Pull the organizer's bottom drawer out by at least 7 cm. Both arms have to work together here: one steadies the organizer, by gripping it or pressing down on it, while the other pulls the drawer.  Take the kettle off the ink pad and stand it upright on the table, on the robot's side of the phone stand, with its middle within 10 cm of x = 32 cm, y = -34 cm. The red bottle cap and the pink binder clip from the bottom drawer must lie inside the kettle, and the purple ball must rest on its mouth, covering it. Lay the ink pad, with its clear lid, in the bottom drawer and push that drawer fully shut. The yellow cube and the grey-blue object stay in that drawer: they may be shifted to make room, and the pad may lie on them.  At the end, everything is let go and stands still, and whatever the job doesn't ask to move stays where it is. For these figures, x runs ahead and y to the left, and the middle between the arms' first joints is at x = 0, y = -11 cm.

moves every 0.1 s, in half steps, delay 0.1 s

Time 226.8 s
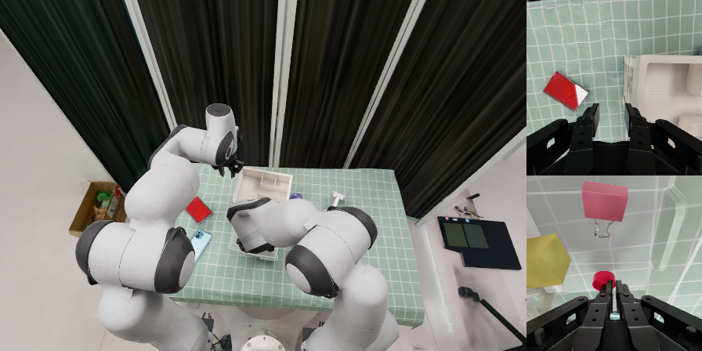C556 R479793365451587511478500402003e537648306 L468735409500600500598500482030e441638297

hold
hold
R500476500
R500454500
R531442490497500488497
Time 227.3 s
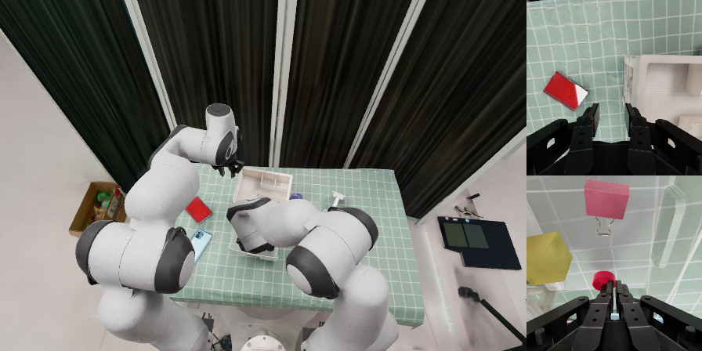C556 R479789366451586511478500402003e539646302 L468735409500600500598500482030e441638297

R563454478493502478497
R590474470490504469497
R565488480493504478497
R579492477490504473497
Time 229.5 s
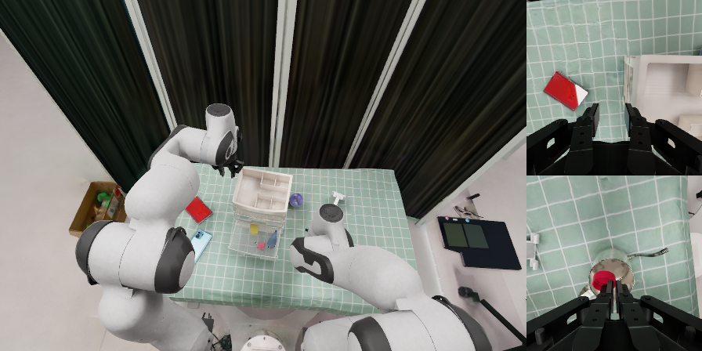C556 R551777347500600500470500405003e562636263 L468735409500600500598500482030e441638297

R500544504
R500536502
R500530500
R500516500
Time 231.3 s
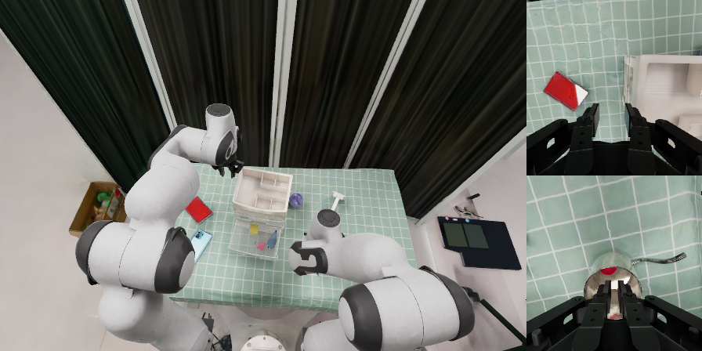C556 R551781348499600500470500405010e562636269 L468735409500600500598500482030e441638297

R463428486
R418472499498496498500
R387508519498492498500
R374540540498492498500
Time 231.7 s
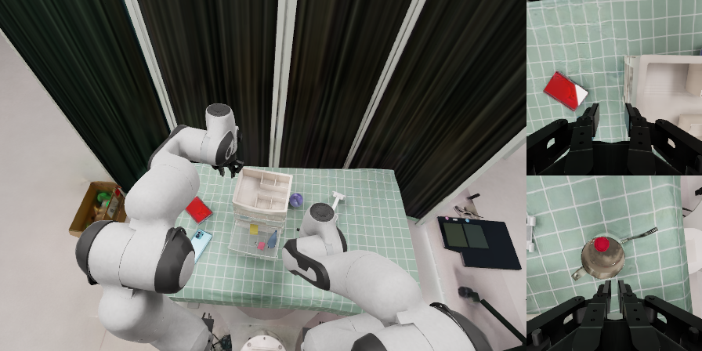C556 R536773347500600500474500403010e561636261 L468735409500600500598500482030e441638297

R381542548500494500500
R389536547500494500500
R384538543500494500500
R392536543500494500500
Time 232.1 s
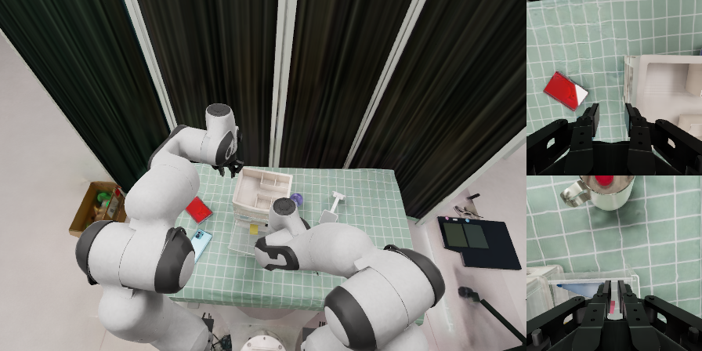C556 R512781356500600499479499402010e552637283 L468735409500600500598500482030e441638297

R406534540500496500500
R438522528500496500500
R455516519
R483506509
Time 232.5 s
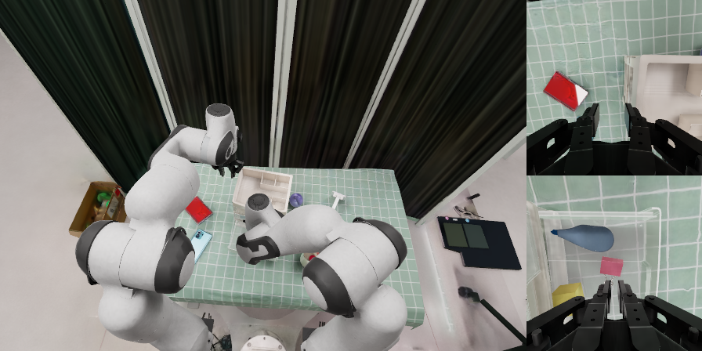C556 R497786362500600499482499402010e545641296 L468735409500600500598500482030e441638297

R494502504
hold
hold
hold
R500516502500500498523
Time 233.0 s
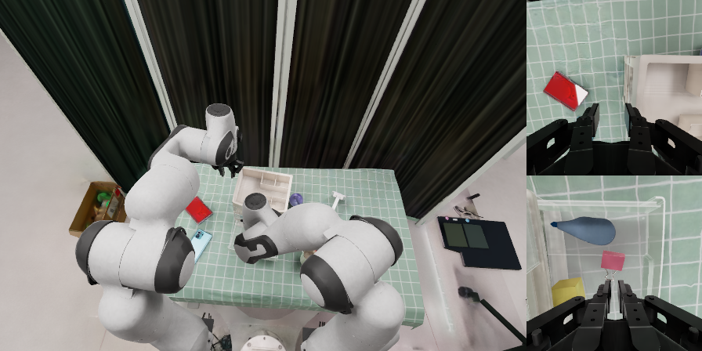C556 R496787362500600499482499402010e544642298 L468735409500600500598500482030e441638297

R500534502500502498523
R498542502500502500520
R498536504500500502512
R498520502
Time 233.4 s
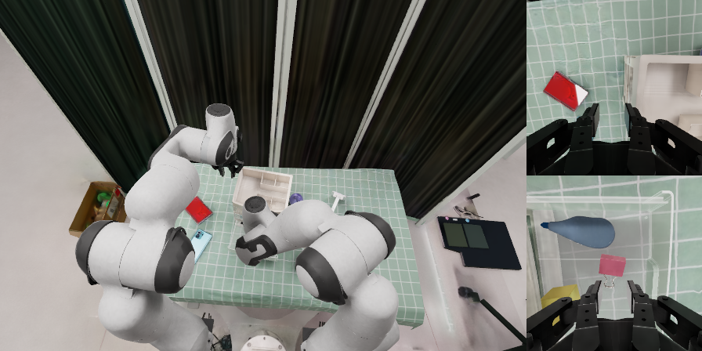C556 R496793362500600499481499402031e543644302 L468735409500600500598500482030e441638297

R498514502
R498510502
R498504502
hold
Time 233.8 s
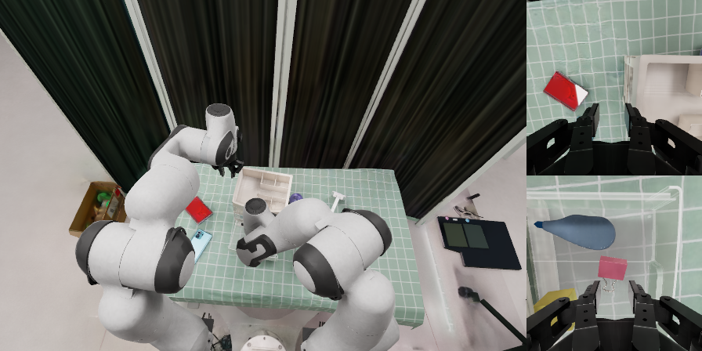C556 R496795362500600499482499402033e542646304 L468735409500600500598500482030e441638297

hold
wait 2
R498502502500500500467
R500502502500500500467
R500502502500500500470
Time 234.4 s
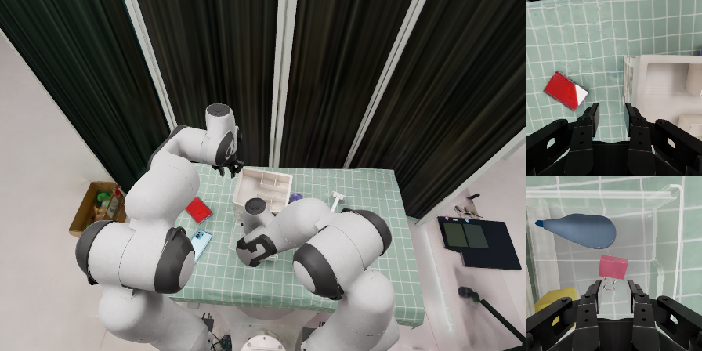C556 R496795362500600499482499402021e542646304 L468735409500600500598500482030e441638297

R500502500500500500479
R498500500500500500488
R500500500500500500489
R500486500500500500489
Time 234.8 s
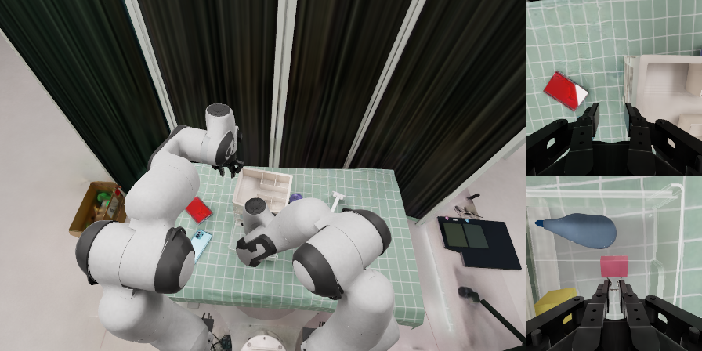C556 R496795362500600499482499402011e542645303 L468735409500600500598500482030e441638297

R500472500500500500489
R500456498
R502454496
R502474496
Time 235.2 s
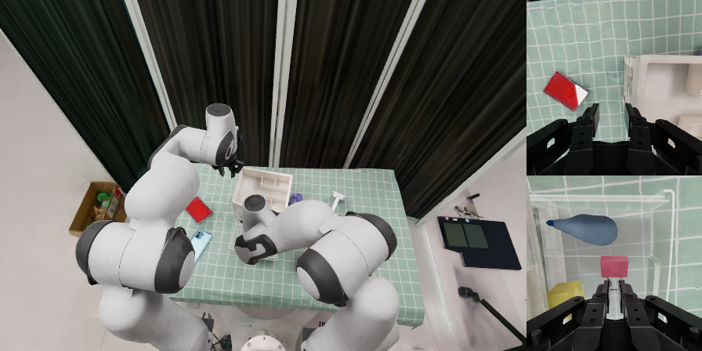C556 R496788363500600499482499402011e543644300 L468735409500600500598500482030e441638297

R502492496
R500504496
hold
hold
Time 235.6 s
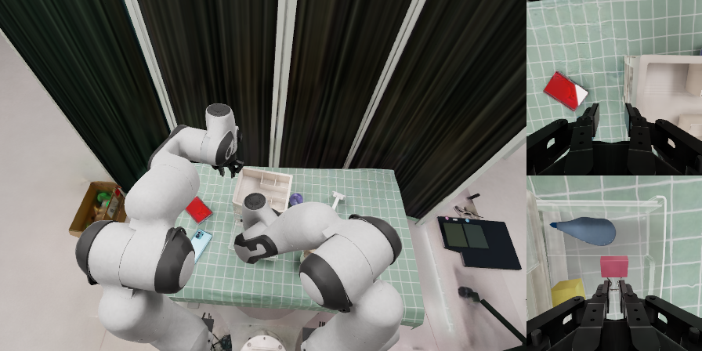C556 R496787362500600499482499402011e545642297 L468735409500600500598500482030e440638297

hold
R520484495504496506490 L493508486500514502470
R541466489511494511490 L486516475500528502470
R577446479515492521490 L475526453502544504474
R592440470516488529490 L469532446504554504483
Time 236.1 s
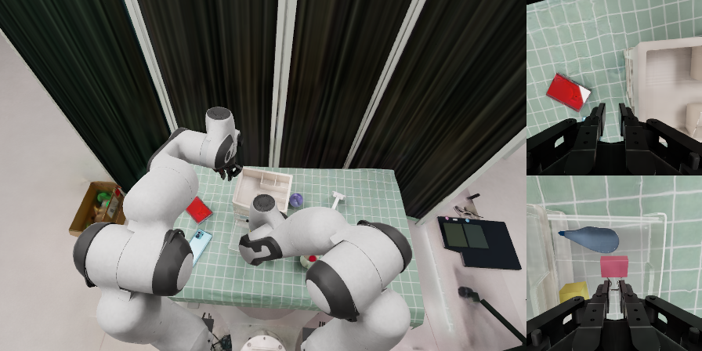C556 R504781361492600505485504401011e549639289 L466738405498600500593502463007e439637294

R606452465511488541490 L466538436504560504493
R616464465507488550490e568488408 L466540436504564504500
R632474462502488562490e580494429 L464540436504566506500
R649478455501488574490e585498443 L464538436504564506500
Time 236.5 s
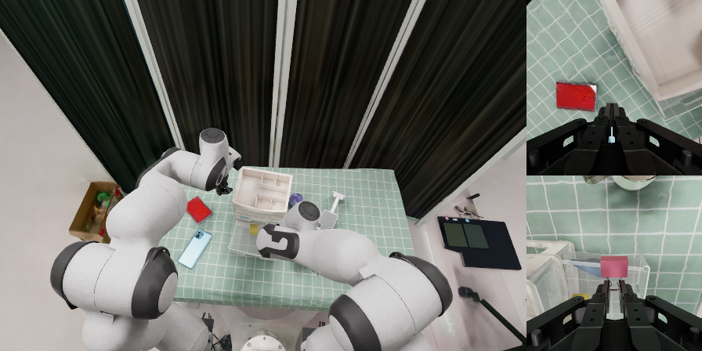C556 R522776356471595507490504401011e559636274 L459746391495600504565506424001e433636284

R643480453501488578490e576502467 L468538438504564506499
R636480459503490578490e558504504 L470538440504566506499
R602484472504494560490e538504524 L483540447504564506499
R567490486502496536490 L493540452502564504499
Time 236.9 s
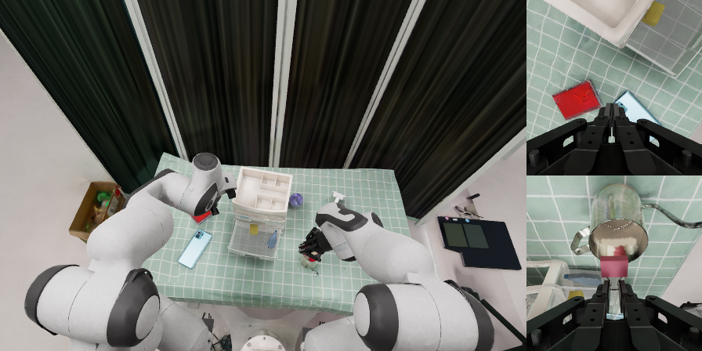C556 R548773348432573506493501400011e568636271 L454754379493599509521510403001e427636275

R512500497497494508490 L512540461502564504499
R490500503 L520538465502564504499
R496498502 L536538474504566506499
L545538479504566506499
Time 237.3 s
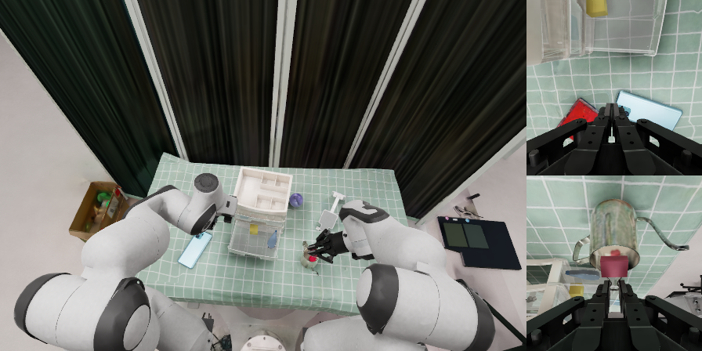C556 R549773348430571503496499400011e569636275 L457761372494599512478511403001e425636273

L559540488504564506499
L564542492502564504499
L570542494502564504499
L568540494502564506499
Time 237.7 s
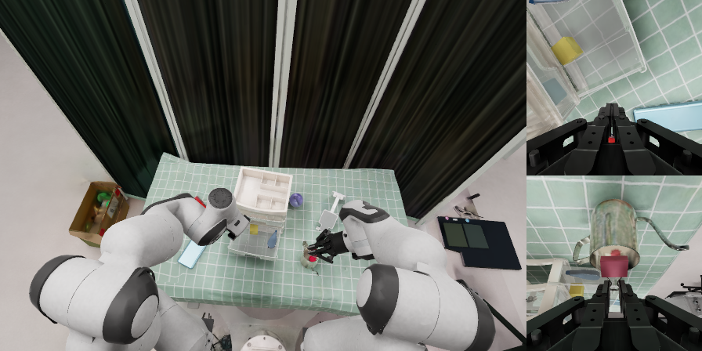C556 R549773348430571503495500400011e569636275 L471771369498599517430510430001e430636281

L570538494502564506499
L570538496502564506499
L562534496502556504499
L552530497502548502499
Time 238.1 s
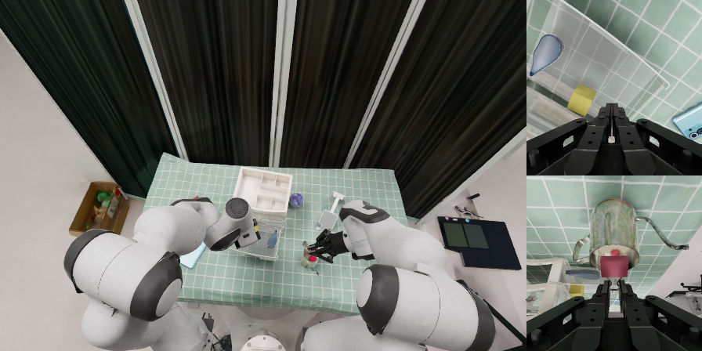C556 R549773348429571503495499400011e569636275 L486778368502598518405507469001e439636291

L534520498500532502499
L522514499500520502499
L508504501500510500499
hold
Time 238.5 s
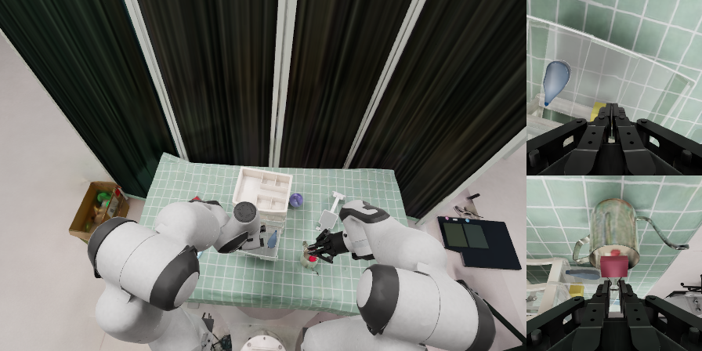C556 R549773348429571503495499400011e569636275 L491781367503598518401506486001e444637295

hold
hold
hold
R500520500 L502520500
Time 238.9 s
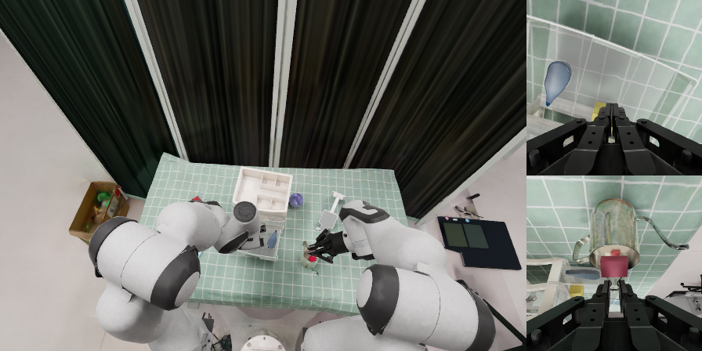C556 R549773348429571503495499400011e569636277 L491782367504598518401507486001e446638296

R500540500 L502540502500498500499
R502552500 L504558506
R502544504 L507556510
R500520506 L507536520
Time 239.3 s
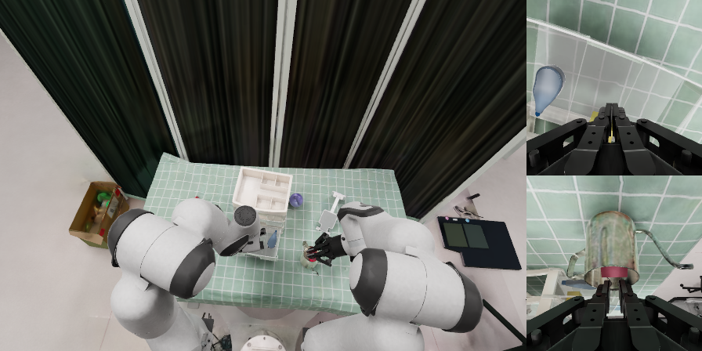C556 R549781348429571502496499400011e568637284 L492791368504598518401506485001e452640302

R500506502 L506520526
L506504528
L505502524
L503502512
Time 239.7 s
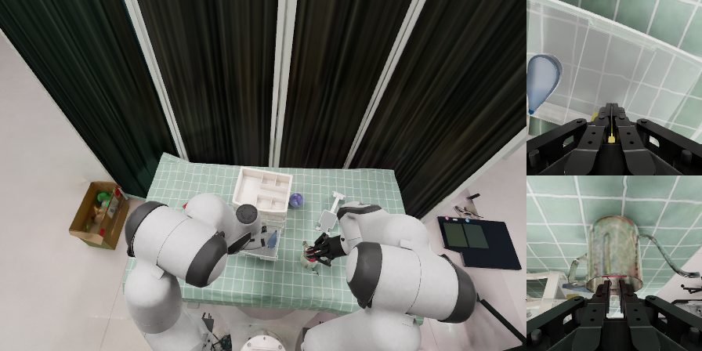C556 R549781348429571503495499400011e567637286 L493793373504598518401507485001e457643306

L500502504
hold
hold
hold
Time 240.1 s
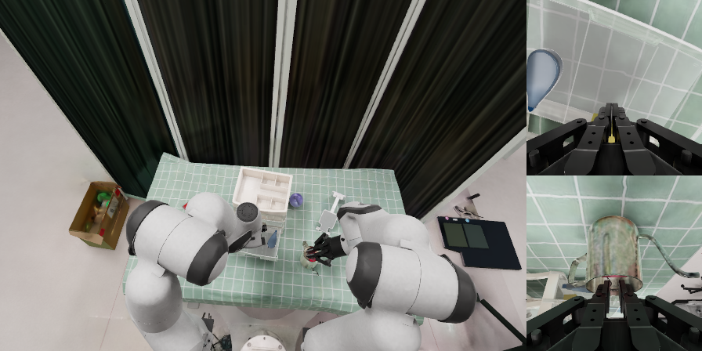C556 R549781348429571503495499400011e567637286 L492794373504598518401507485001e457643307

hold
R500500500502500500514 L499480490500500500514
R500500500502500500507 L497458480500500500513
R500498500500500500507 L485424477498494500510
L473410480494490498500
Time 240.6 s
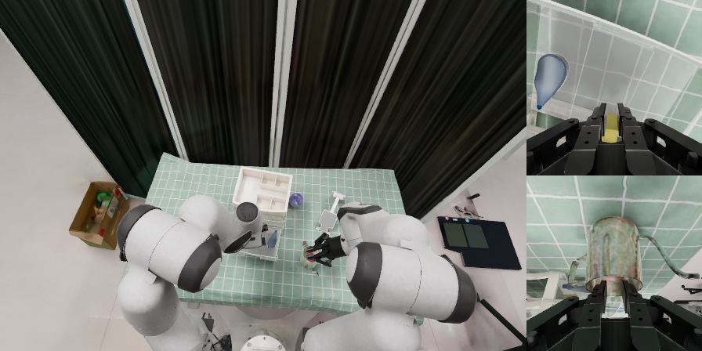C556 R549781348430571503495500400018e567637285 L492786370504598518402507484015e449640299

R500474502 L437412478482474495500
R500450502 L406424470471458492500
R464446506498506496500 L390432471469456490500
R430462508495512490500 L392430475471456488500
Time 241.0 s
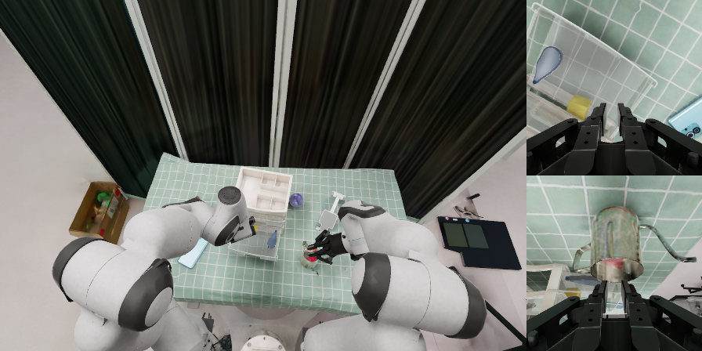C556 R548773349430571505493500400018e568636278 L475769365507600503410507457015e431636283

R391490515493518482500 L392454501473460490500
R379498526493522480500 L386476529475466492500
R377502528493522480500 L400514568484480497500
R379502528493522480500 L417536585492492499500
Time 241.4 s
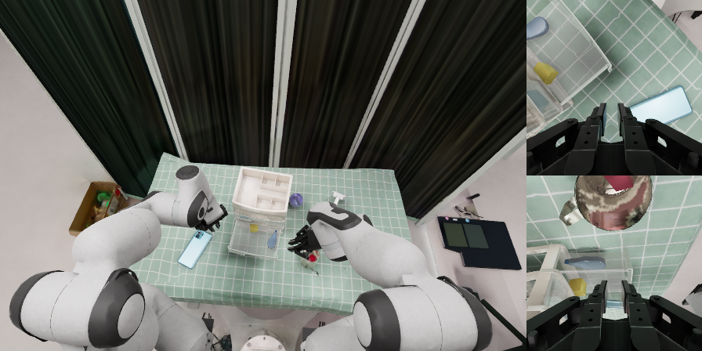C556 R524771353440580509479496402018e564635271 L451763370515598489424504435015e425637280

R380502530493524482500 L430552597
R377502528493524482500 L430554597498498500500
R380502530493524480500 L428550597
R380500530493524480500 L430550597496498498500
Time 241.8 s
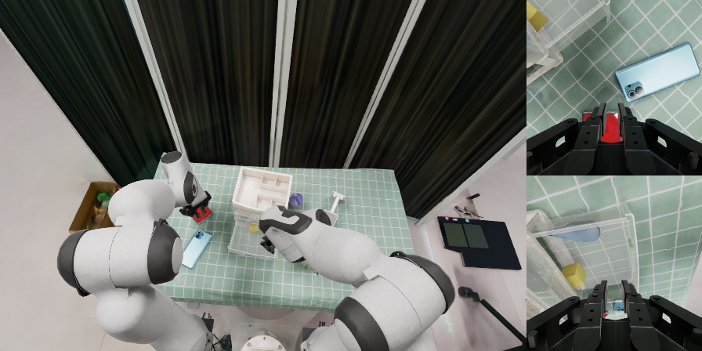C556 R498771358454587514462495408018e555636277 L436774389514598488426503433015e437640303

R389502527493520482500 L428550595
R433504518495512488500 L458528559
R447502517495512490500 L460526559500498498500
R459500513496510492500 L480512533
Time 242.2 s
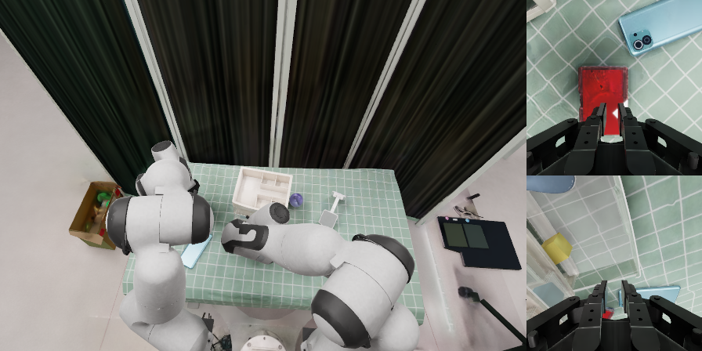C556 R482771362463592515450495413018e546638285 L426781403515598487427503432015e446649322

R431498514495510490500 L453530553
R441504512495512490500 L478520527
R431502518495514488500 L467524548498498500500
R447502515497510490500 L478514527
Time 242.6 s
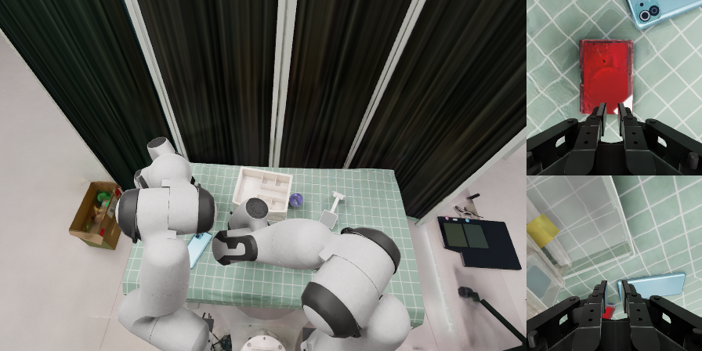C556 R468771365471594515443495418018e540641289 L419786411515598487427502431015e446654330

R422506527495514486500 L476516532
R404514536493520482500 L483514523
R396536561493520480500 L487508519
R415556577495518484500 L492506506
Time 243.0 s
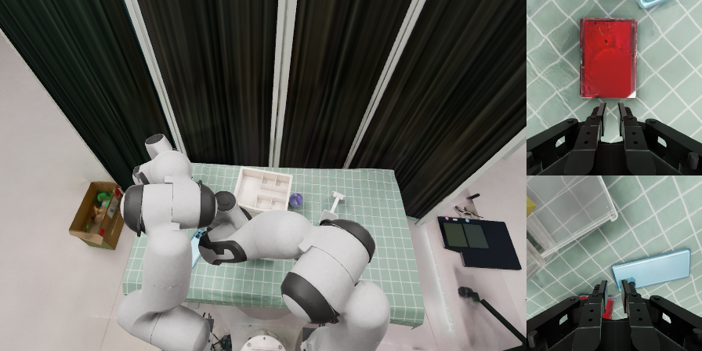C556 R449774371483598514433499426018e529648297 L415788417515598486427502431015e445658335

R459568585497514488500
R473564578498508492500
R483544549498504494500e473548544
R488530535498504496500e484536533
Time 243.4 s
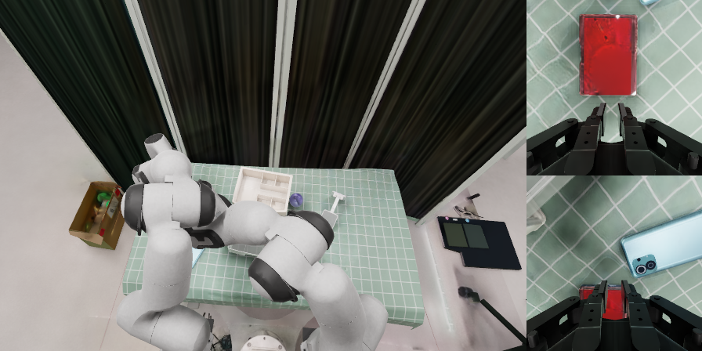C556 R443787386490599513428501431018e517660307 L415788417516598486427502431015e445659336

R495512516
R496502502
hold
hold
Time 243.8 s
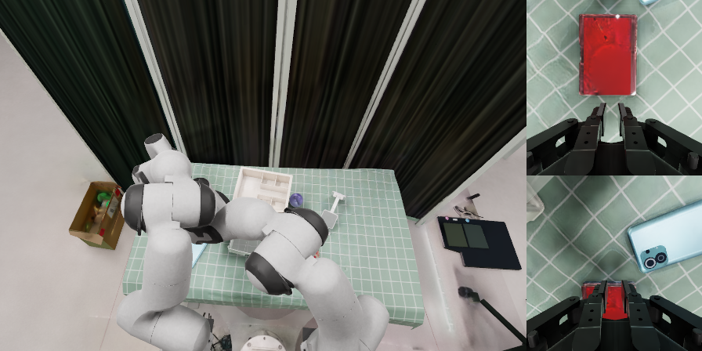C556 R442789388491599512427502432018e515664310 L415788417516598486427502431015e445659336

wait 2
R500514504 L498512502
R500524506 L498522502
R500530508 L498530504
R499522508 L498524506
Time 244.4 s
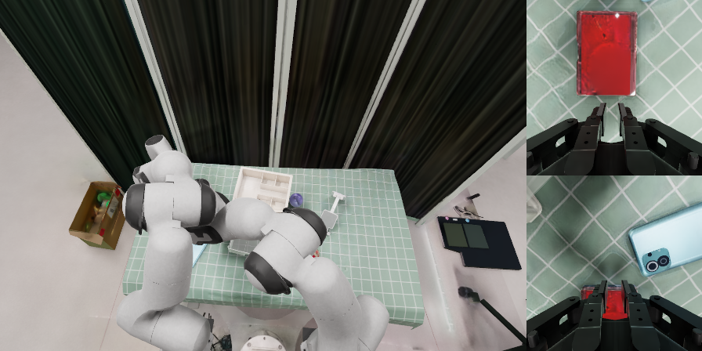C556 R443793389491599512427502432018e515665311 L415792417515598486428501431015e445660337

R498514506 L498516506
R496512504 L500514504
R496516504 L502516502
R496518504 L502516502
